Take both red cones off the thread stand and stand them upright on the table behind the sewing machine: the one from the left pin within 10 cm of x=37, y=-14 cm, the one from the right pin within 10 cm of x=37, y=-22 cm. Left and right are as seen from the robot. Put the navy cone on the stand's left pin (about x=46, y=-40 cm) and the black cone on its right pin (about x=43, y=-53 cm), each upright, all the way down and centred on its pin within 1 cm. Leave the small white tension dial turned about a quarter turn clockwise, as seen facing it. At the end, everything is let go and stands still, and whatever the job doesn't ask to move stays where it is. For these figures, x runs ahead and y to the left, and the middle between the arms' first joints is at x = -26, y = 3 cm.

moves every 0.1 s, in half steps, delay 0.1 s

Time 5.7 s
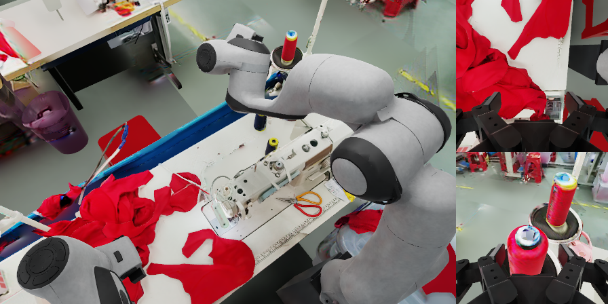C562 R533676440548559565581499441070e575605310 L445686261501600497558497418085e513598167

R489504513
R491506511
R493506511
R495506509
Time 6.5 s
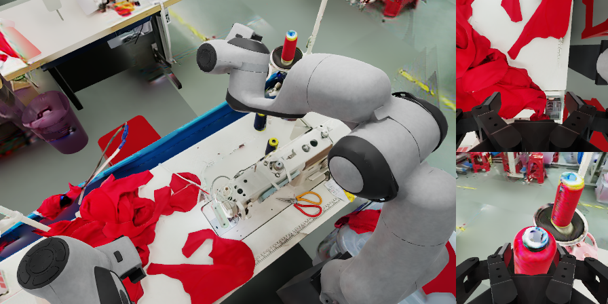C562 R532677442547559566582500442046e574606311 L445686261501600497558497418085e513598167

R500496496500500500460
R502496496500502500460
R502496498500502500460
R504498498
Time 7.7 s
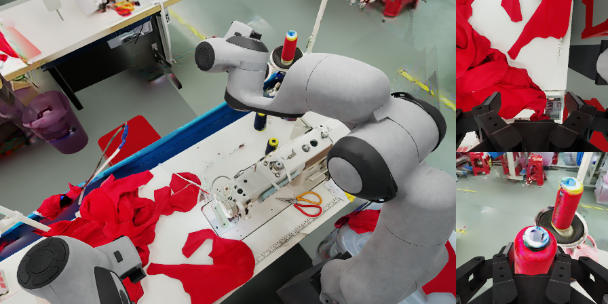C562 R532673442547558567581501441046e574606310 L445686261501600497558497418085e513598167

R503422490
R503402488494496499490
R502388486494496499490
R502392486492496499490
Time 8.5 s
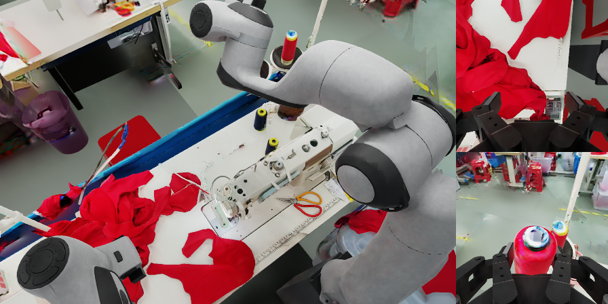C562 R532647442548557567581502441046e576603306 L445686261501600497558497418085e513598167

R501496490492496499490
R503502490492496499490
R501502490492496499490
R501502490492496499490
R501502490492496499490
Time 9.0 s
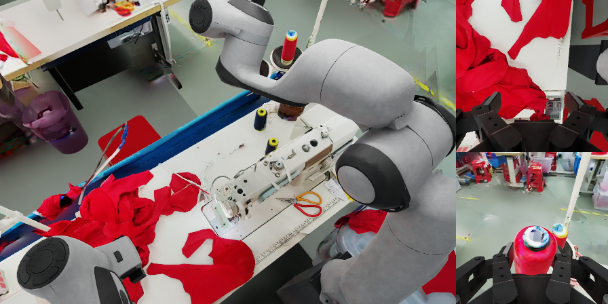C562 R532646442548557567581502441046e576603306 L445686261501600497558497418085e513598167

R503500490494498499490
R503498492
R504496496
R504498498
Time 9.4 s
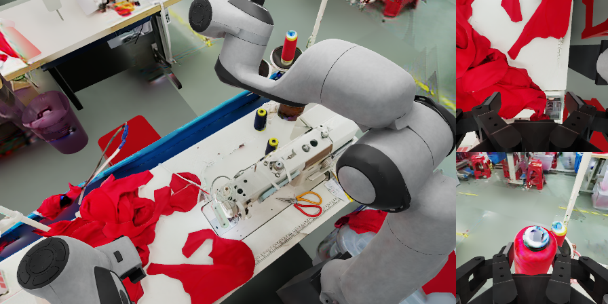C562 R532646441547559566581499442046e576602306 L445686261501600497558497418085e513598167

R504500500
R504502500
R502504500
R502504500
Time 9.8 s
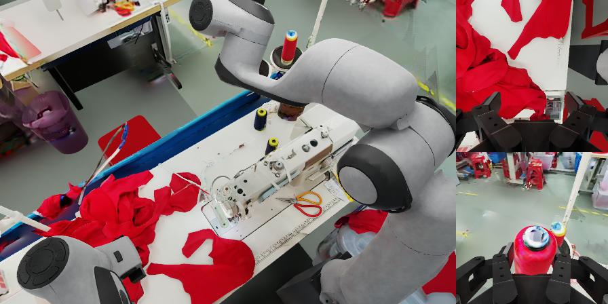C562 R532646441547559566581500442046e576602305 L445686261501600497558497418085e513598167

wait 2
R491500489
R483498478500502500490
R462504448500508500490
R445510424500514500490
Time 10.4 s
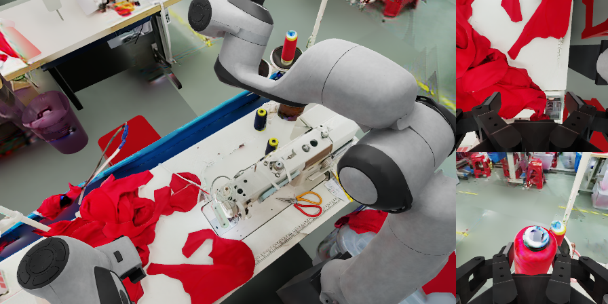C562 R530646439548559565581498442046e575602305 L445686261501600497558497418085e513598167

R429538405502522502490
R420564398504526502490
R423592404506528501490
R428612415506528501490
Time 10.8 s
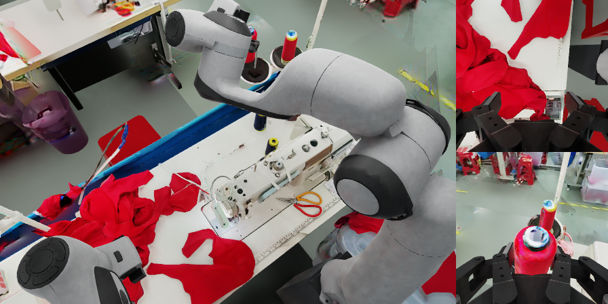C562 R520652423554560559575497434046e571603303 L445686261501600497558497418085e513598167

R434626429506530501490
R437632437506530501490
R437630441506530501490
R435628441506528501490
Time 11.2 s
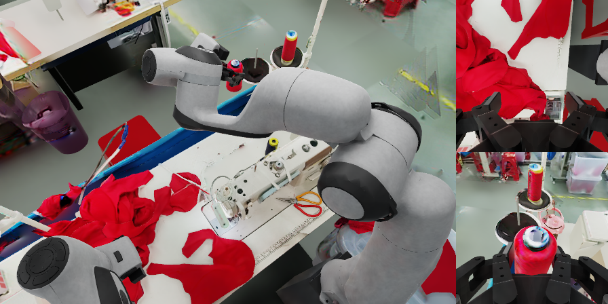C562 R511672410562560551566497425046e563607304 L445686261501600497558497418085e513598167

R433624443506528501490
R429622443508528501490
R428622446508528501490
R428626446508526501490
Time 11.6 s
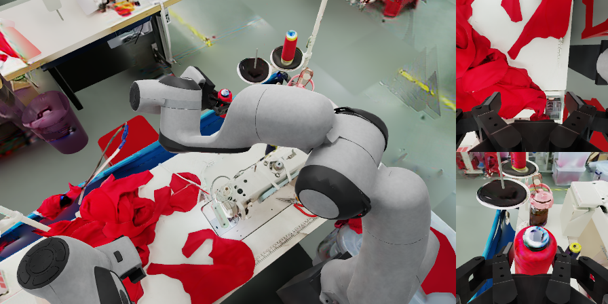C562 R504691398567560543556496417046e555615307 L445686261501600497558497418085e513598167

R428630448508524501490
R430632447508522501490
R432632449510518501490
R434634453510514501490
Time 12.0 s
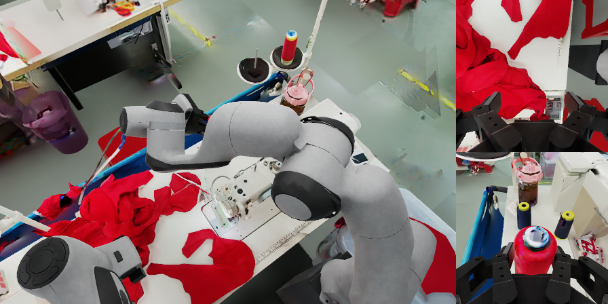C562 R495711388571561537549496413046e545625309 L445686261501600497558497418085e513598167

R442624462510510499490
R448616469510508499490
R460600486510508501490
R470590499510506501490
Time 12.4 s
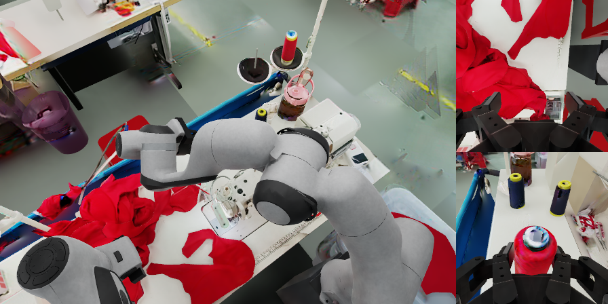C562 R490729380572560535547495412046e539635310 L445686261501600497558497418085e513598167

R477572509510506503490
R481560514510506503490
R482546516510504503490
R481538514510504503490
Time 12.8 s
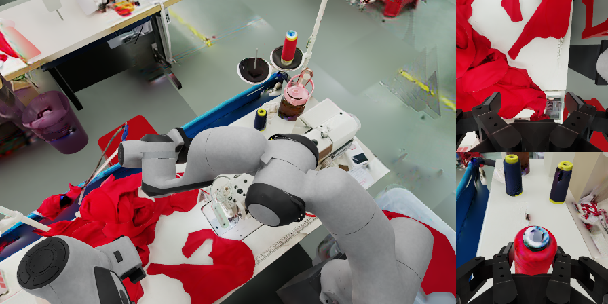C562 R489738380573559534546494411046e536641312 L445686261501600497558497418085e513598167

R481528512510504503490
R481520512512502503490
R481514512512502503490
R483512512512502503490
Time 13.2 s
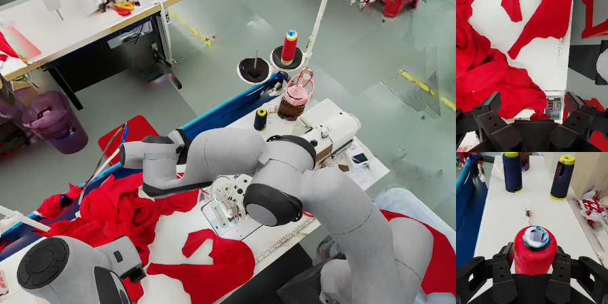C562 R489740380573560534546494411046e535643312 L445686261501600497558497418085e513598167

R483510512512502503490
R483510510512502503490
R485510508510502501490
R489508505506502501490
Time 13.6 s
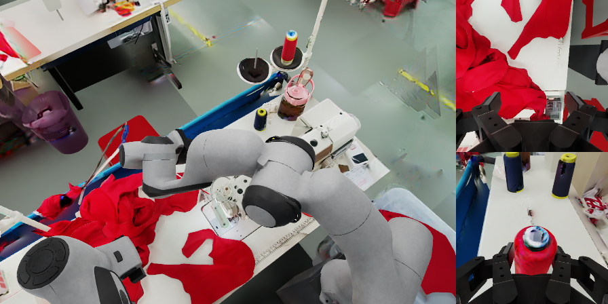C562 R488741381572559535545498411046e534644311 L445686261501600497558497418085e513598167

R492506503
R498502504
R502498504
R504496502
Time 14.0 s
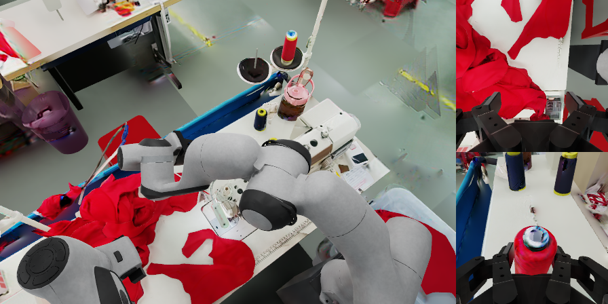C562 R486742381572559536545500411046e533646311 L445686261501600497558497418085e513598167

R506498499
R506498497
R504498496
R504498498
R504498498
R504498498
R504498498
R504498498498500498525
R504498498498498498525
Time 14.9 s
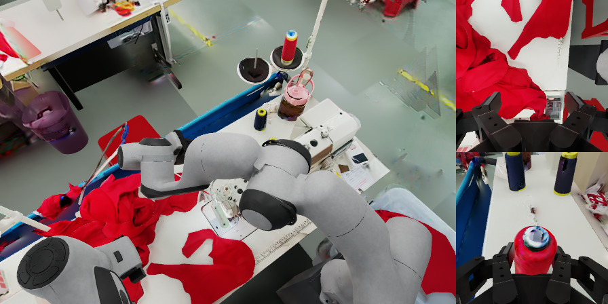C562 R487742381572559536544500410046e533646311 L445686261501600497558497418085e513598167

R502498498498498498525
R502498498498498500519
R502498498498498500507
hold
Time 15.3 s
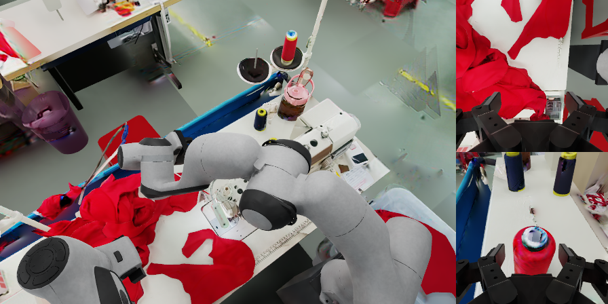C562 R487742381573559536544500410070e533646311 L445686261501600497558497418085e513598167

hold
hold
hold
hold
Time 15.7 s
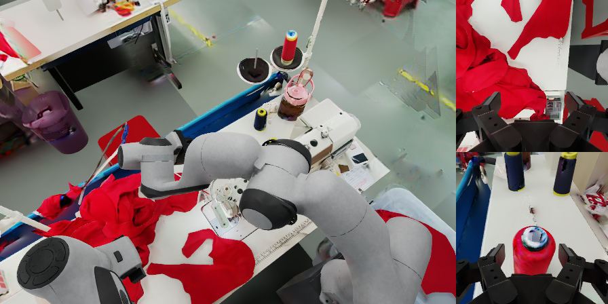C562 R487742381573559535544499410070e533646311 L445686261501600497558497418085e513598167

hold
hold
R498490502
R498478504
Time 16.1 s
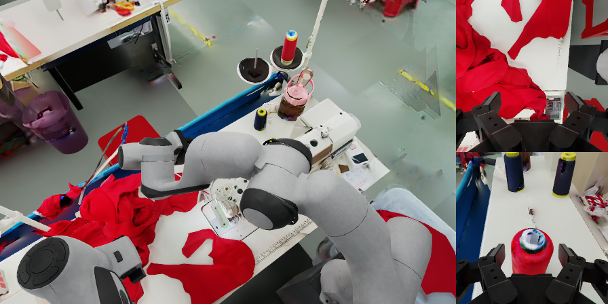C562 R487741381573559536545499411070e534645311 L445686261501600497558497418085e513598167

R498446504
R498418502
R502406502
R508404501
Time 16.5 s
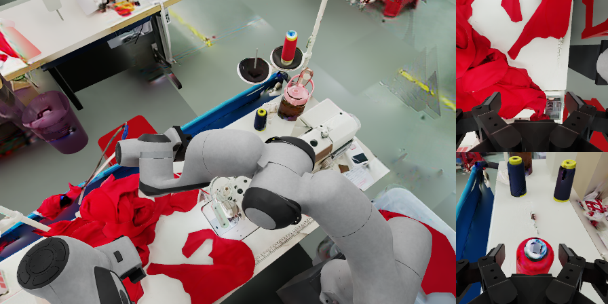C562 R487732382572559537545500411070e535641310 L445686261501600497558497418085e513598167

R528426513502502496500
R547450527
R579478556501502492500
R603496581503502490500
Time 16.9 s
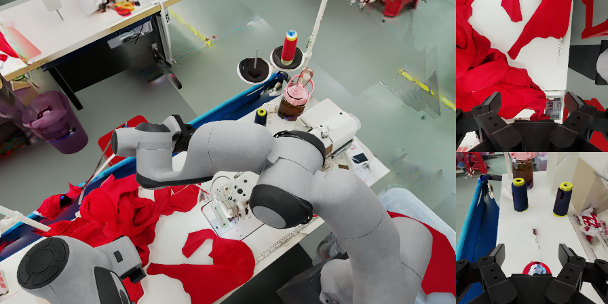C562 R491721385573558536545500411070e539634310 L445686261501600497558497418085e513598167

R618510602505500489500
R625516611507498489500
R618518606507496489500
R611518598507496491500
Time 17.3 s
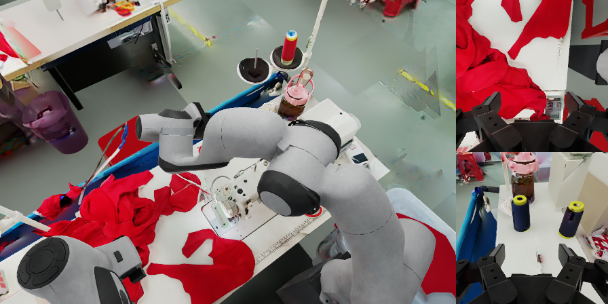C562 R510724400576555535543498410070e545631315 L445686261501600497558497418085e513598167

R590514583507494491500
R570508571507494493500
R544502552506494495500
R524498538506494495500
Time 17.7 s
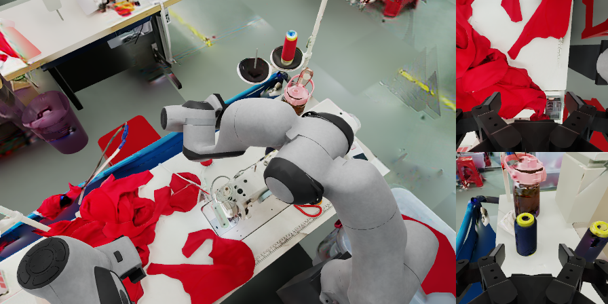C562 R525727411578552536543498410070e549630319 L445686261501600497558497418085e513598167

R507494523504494496500
R498492516504494498500
R493492513504494498500
R493492513506494497500
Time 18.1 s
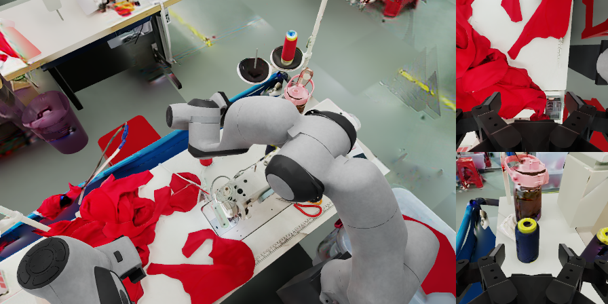C562 R526727413578552536543498410070e549630319 L445686261501600497558497418085e513598167

R493492513506494497500
R493492513506496497500
R493492509
R495494507
R494496505
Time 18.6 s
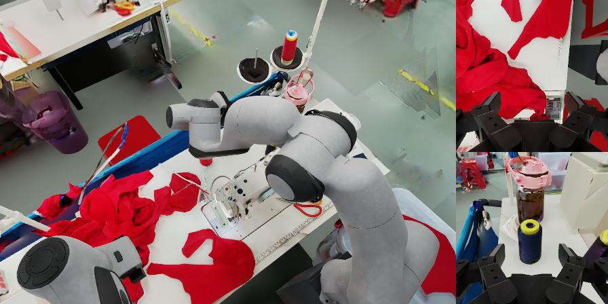C562 R526727414577551538545499410070e549630319 L445686261501600497558497418085e513598167

R494498503
R496500502
hold
hold
